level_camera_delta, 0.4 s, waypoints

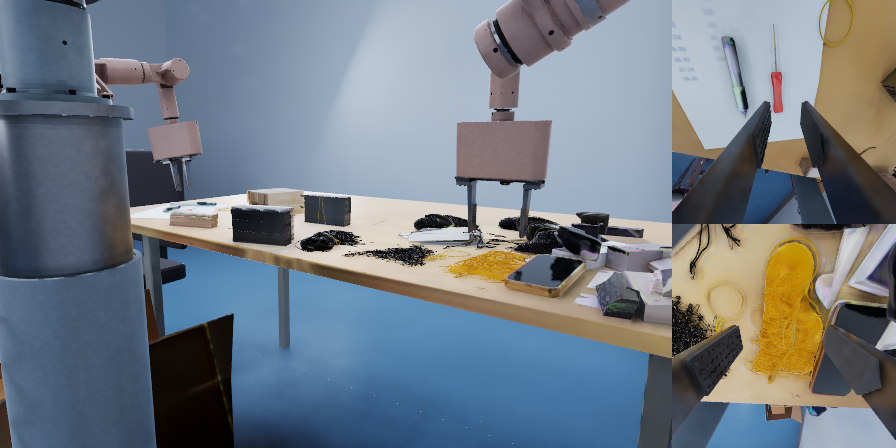R 284 146 791, 3 100 5, 83 0 -56, 80. L -458 132 1371, 15 99 -7, 98 -16 -13, 28. Camera 216, 0 18 98, 100 0 0

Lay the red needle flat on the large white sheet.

R500500500500500500501 L506453509500499500501
